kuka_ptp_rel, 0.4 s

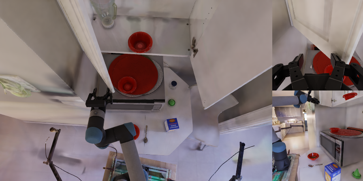R joints -152 -104 95 -149 -106 6, 444 311 711, 92 18 -34, 19 -98 0, 60. Camera 140 55 1596, 36 7 -93, 19 -98 0

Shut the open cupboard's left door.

PTP_REL {A1 -5.87, A2 -0.82, A3 0.38, A4 0.20, A5 7.54, A6 -2.71}
GRIP(60.0)
